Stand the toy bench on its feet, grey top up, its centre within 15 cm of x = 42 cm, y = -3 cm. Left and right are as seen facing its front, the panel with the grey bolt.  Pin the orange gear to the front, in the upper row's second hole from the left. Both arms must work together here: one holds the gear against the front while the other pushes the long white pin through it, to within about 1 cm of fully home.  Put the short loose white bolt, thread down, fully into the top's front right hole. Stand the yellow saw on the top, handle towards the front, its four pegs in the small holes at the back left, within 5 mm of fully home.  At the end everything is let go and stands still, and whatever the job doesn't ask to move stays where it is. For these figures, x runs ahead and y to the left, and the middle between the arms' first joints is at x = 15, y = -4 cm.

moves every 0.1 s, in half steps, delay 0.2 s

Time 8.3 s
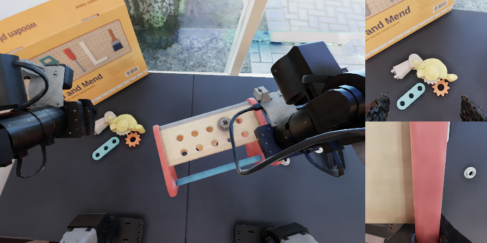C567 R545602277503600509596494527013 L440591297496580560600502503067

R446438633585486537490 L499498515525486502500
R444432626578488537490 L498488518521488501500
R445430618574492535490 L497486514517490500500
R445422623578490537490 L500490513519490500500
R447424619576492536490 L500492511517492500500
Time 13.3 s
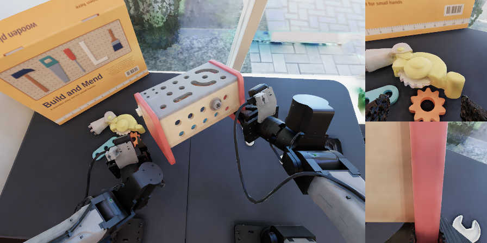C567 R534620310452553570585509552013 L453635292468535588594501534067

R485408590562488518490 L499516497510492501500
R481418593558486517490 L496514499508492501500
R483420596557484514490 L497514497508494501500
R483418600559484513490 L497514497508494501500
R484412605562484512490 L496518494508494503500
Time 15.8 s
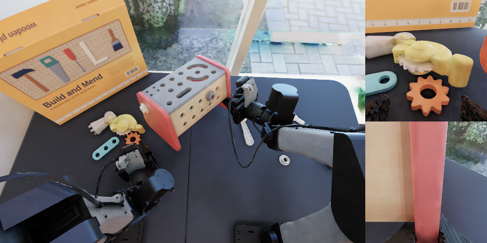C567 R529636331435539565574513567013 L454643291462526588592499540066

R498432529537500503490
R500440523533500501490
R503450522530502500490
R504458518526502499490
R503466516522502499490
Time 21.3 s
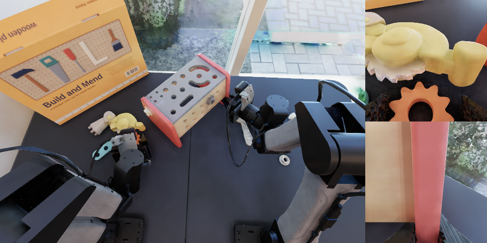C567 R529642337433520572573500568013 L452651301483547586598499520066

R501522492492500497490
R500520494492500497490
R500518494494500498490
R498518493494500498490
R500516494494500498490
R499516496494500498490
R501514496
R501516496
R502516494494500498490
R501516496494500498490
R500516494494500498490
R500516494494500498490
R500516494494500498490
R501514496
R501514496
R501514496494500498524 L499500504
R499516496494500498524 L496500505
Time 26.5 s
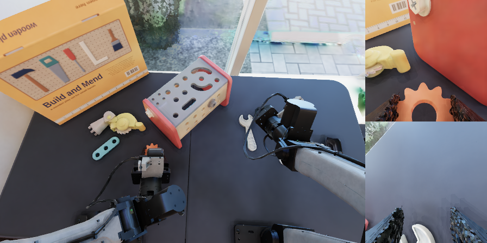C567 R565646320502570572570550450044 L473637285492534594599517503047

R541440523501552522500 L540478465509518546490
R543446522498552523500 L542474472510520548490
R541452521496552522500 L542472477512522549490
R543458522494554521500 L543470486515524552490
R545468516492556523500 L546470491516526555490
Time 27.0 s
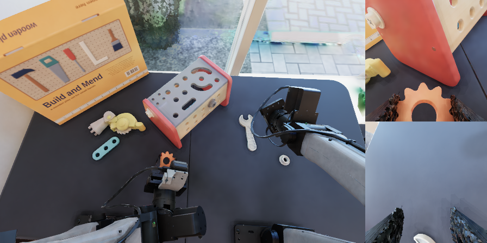C567 R570643320511579560548549427044 L486635278500533594593536488047

R545472512490556522500 L545470499517526553490
R545472512490556522500 L551468506519526547490
R545472512490554522500 L552466510517524540490
R543472511490554522500 L547470512519522536490
R543474509489554519500 L539474516518518534490
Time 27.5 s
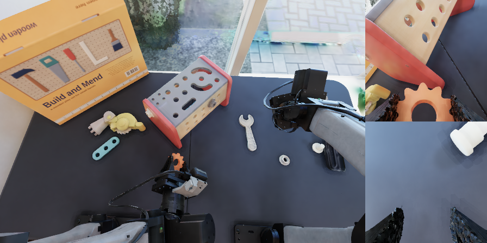C567 R576643320516589542518540410044 L494633277508530595575561475048

R542476509489554519500 L534482518516518533490
R540476508487554519500 L530484523514516533490
R540478506486554521500 L530486523512518532490
R537478505484554520500 L533484527513520530490
R535480502484554520500 L533484531513522530490
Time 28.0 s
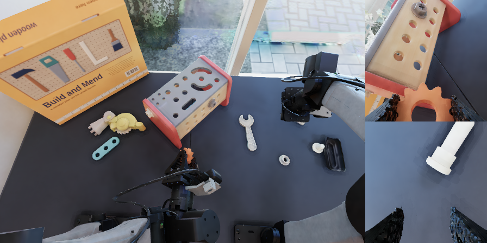C567 R583643320514596524486526404044 L501629280514524596557577472048

R530482500484552522500 L536484541516524533490
R528484499483552524500 L541480546517528536490
R524484498485550524500 L542478553519530536490
R518484498486548522500 L541476553518530532490
R510484497489540519500 L539476546517526525490
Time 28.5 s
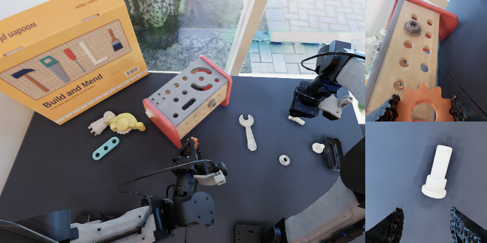C567 R591643320508600505457508410044 L505628288520522596535590472048

R503482499495530515500 L539474539517524519490
R497482501501520509500 L538472535515522512490
R494482504504514506500 L535472532512518507490
R496482511507510505500 L533472527512514502490
R499482515509510503500 L532474524510512501490
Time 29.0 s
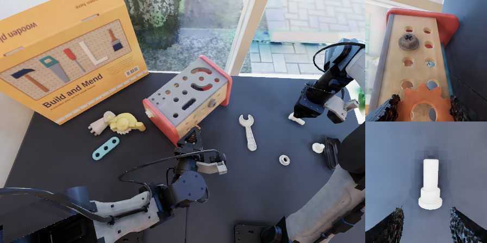C567 R594643318500600495443496418044 L507628296526521594513596475048

R498482516509510503500 L530476523508512501490
R501484515510508501500 L525476524509510499490
R502486511508506501500 L525476524509510499490
R504488508506502500500 L526478518508508496490
R504490508 L523478513506506494490
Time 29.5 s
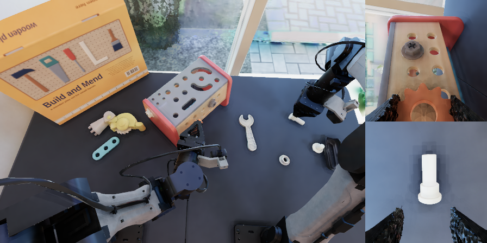C567 R593642319498600496440496420044 L509627300530520594505597478048

R504490508 L523478508507506492490
R502490507 L518480509505504491490
R502492505 L518482509506504489490
R502492505 L516482508504502489490
R502492505 L514482507503502491490
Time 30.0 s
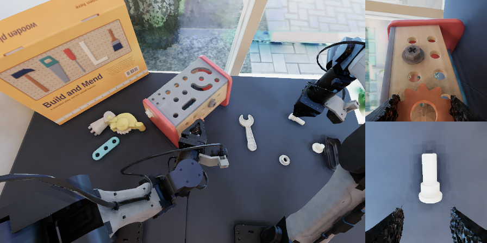C567 R593642319497600497439496421044 L510626301531519593502598479048

R502492505 L509484503503502492490
R502492505 L504492501
R502494505
R501496503
hold
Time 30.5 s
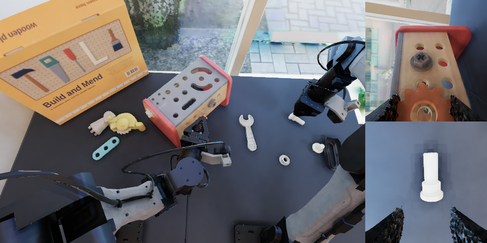C567 R593641319498600498439497421044 L512624302533516593506598481048

L498504499
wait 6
R499518491498496499500
R497532484498492499500
R496536482498490499500
R495542483497492501500
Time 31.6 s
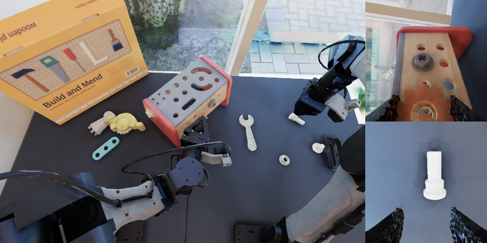C567 R594641320499600499440499420044 L512624302534515593507598481048

R499538491498494499500
R501536492
R501530492
R499532491
R500532489
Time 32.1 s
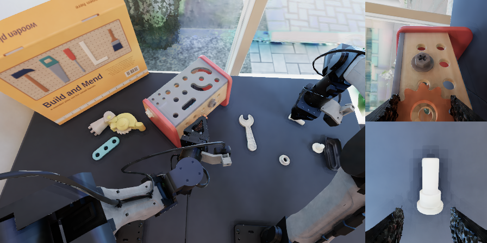C567 R593646318499600500443499418044 L512624302534515593507598481048

R498536489
R497538486493498502500
R497538486493498502500
R497536486493498502500
R497534486492498504500
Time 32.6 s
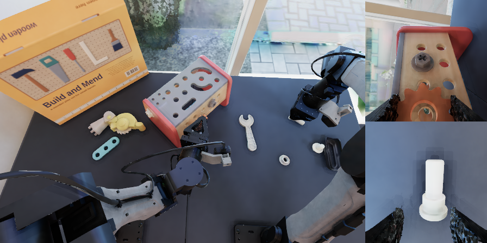C567 R593648319500600501443501418044 L512624302534515593507598481048

R497530484492498504500
R495530483490498503500
R495530483490500503500
R495530483490500503500
R495528483492500504500
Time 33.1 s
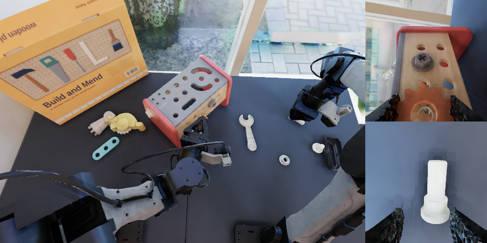C567 R594649319500600502443501418044 L512624302534515593507598481048

R498524489493500502500
R499520491495500502500
R499514496
R501508498
hold
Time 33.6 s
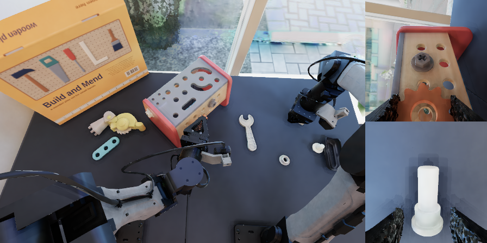C567 R593652318499600499444498417044 L512624302534515593507598481048

hold
R500500500500500500460
R500498500500500500460
R500498500500500500476
R500498500500500500475
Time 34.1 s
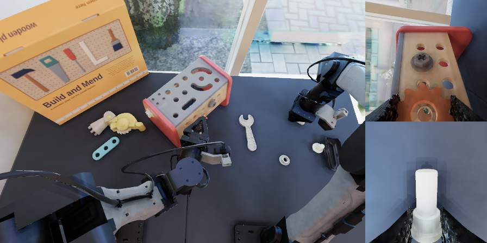C567 R593652317498600498444498417025 L512624302534516593507598481048

R500498500500500500475
R500490500
R500482500
R500482500500470500490
R500482500500440500490
R500482500500416500490
R500482500500402500490
R500482500500396500490
R499482502500392500490
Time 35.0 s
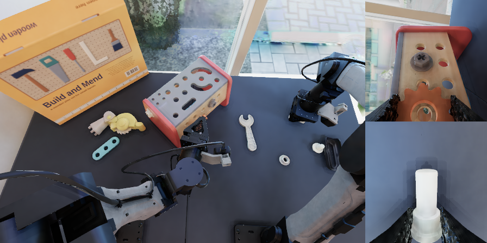C567 R593652317499600498467498406025 L512624302534516593507598481048

R499482502500392500490
R499482502500392500490
R501488503500420500490
R501494503500450500490
R501498504500474500490
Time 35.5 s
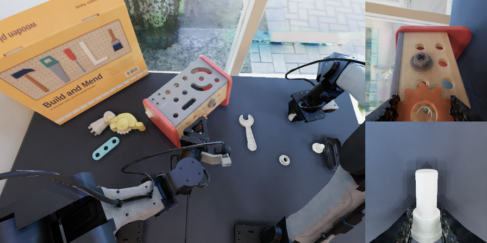C567 R593652317499600497528498404025 L512624302534516593507598481048

R501498504500486500490
R501498504502494501490
R501498504
R499498504
R499498504
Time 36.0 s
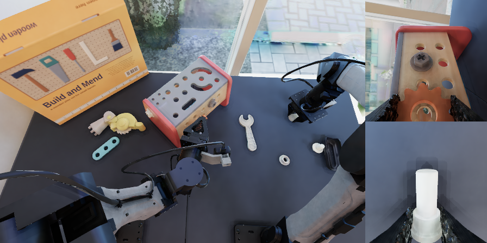C567 R593652317499600497542498409025 L512624302534516593507598481048

R499498504
R499498504
R499498504
R501498504
R499498504
R501498504
R501498504
R501498504
R501498504501500498520
R501498503501500498520
R501498503501500498518
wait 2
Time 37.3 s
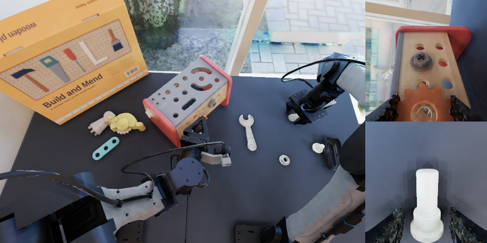C567 R593652317499600497543498410044 L512624302534516593507598481048

hold
R501472503
R499448502
R494436498507500486500
R486438486509500474500
R482446474514500460500
R483452483522502451500
R492460493527504444500
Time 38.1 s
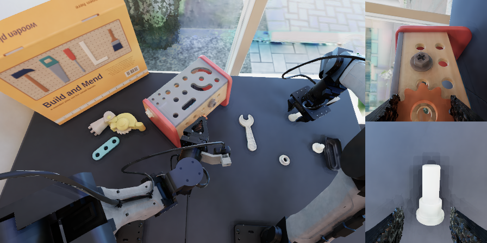C567 R592647317504600500544499410044 L512624302534516593507598481048

R504466499532508441500
R508464501534510440500
R511460504537510439500
R517458511531512454500
R517458512531512456500
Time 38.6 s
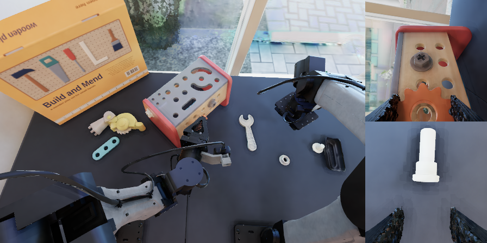C567 R585645312530595511548495412044 L512624302534516593507598481048

R516458508530512458500
R511462498528510457500
R505458498530508458500
R508456501533510456500
R509454499533510456500
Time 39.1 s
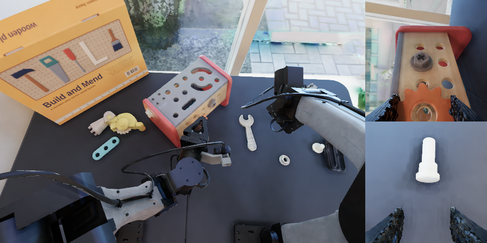C567 R584644312550584521547494412044 L512624302534516593507598481048

R512456502527510467500
R518458504523510477500
R520458503521512484500
R517464500517510487500
R515468495515508488500
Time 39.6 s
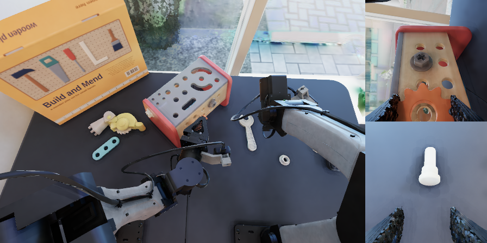C567 R583642313562574527546494412044 L512624302534516593507598481048

R512470496514508490500
R510474497512506491500
R506484500506504494500
R503496497
hold
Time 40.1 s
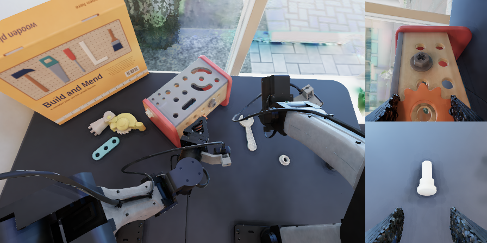C567 R585638313566569530543498410044 L512624302534516593507598481048

hold
hold
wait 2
R512520508499498502500
R523534513499496504500
R523538513499496504500
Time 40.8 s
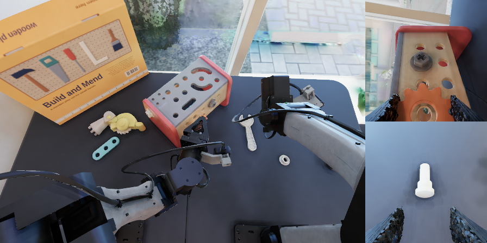C567 R585638313567568530542498409044 L512624302534516593507598481048

R523550513494494504500
R518556515492492506500
R514558514492492506500
R511548510492492506500
R507544509492492506500
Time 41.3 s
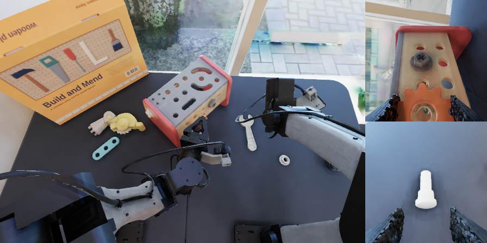C567 R589641314568566532542500409044 L512624302534516593507598481048

R507542509492494506500
R508546507492494506500
R508546507491494507500
R508546507491494507500
R509544505492494506500
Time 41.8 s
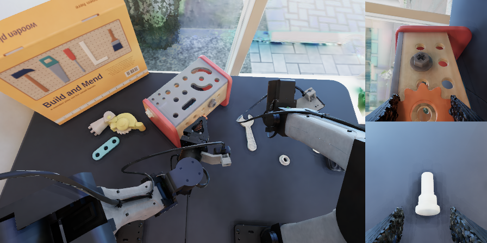C567 R591645316568566532542500409044 L512624302534516593507598481048

R505540504492494506500
R501534503492494506500
R499532502492494506500
R500532500489494507500
R500532500489494507500
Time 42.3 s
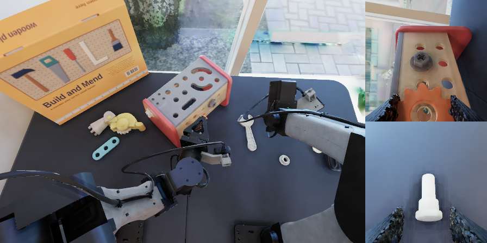C567 R592646317568566533543501409044 L512624302534516593507598481048

R500526500492494506500
R499514502497496503500
R499504504
hold
hold
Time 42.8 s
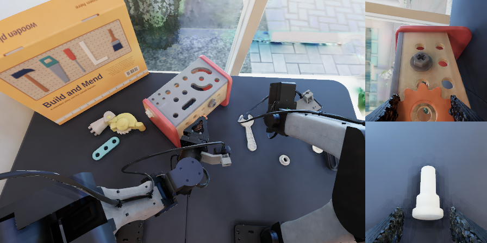C567 R592650317565569531545498411044 L512624302534516593507598481048

hold
hold
R501500498498502499460
R501500498498502499460
R501500498500502500475
R501500498500502500475
